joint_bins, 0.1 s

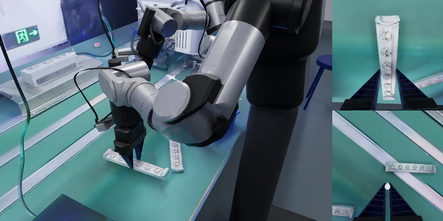R joints -65 -19 52 -82 -42 78 -63, 456 46 126, 36 25 -90, 63 -78 4, 10. L joints -14 51 -19 -108 50 93 56, 275 312 41, 0 0 -100, 5 -100 0, 38. Camera -112 823 614, 41 -75 -52, -88 -48 0

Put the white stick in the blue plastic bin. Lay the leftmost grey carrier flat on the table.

131 126 126 118 128 137 142 0 128 127 128 128 128 128 116 0
